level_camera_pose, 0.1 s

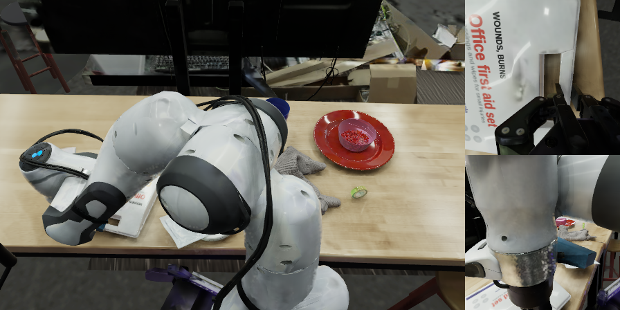R -361 887 476, 6 99 10, -25 12 -96, 19. Camera 908, 0 78 63, 100 0 0
R410722369506599510475512404019

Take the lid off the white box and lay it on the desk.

R408723369504599513474513404003
